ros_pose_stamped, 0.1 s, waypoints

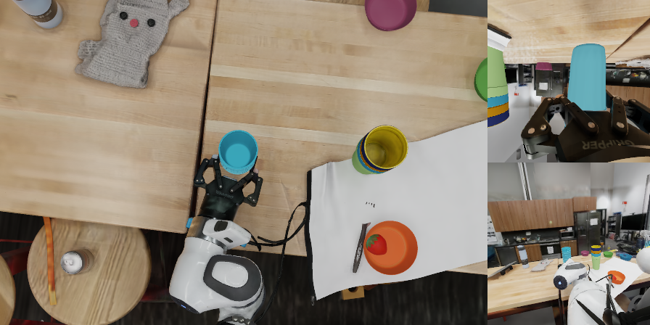R 501 289 117, 91 -32 -27, 33 94 0, 68. Camera 326 280 1611, 10 0 -99, 0 -100 0
pose: {position: {x: 0.5011, y: 0.2889, z: 0.1175}, orientation: {x: 0.133, y: 0.787, z: -0.101, w: 0.594}}
gripper: {position: 0.0684}

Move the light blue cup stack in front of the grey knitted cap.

pose: {position: {x: 0.5098, y: 0.3196, z: 0.1175}, orientation: {x: 0.137, y: 0.786, z: -0.106, w: 0.594}}
gripper: {position: 0.0285}
